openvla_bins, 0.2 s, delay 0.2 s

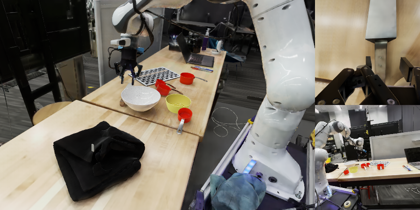R -151 -114 921, -10 96 27, 99 12 -6, 50. Camera 469, 8 -85 -53

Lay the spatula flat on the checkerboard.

127 132 126 127 126 127 143
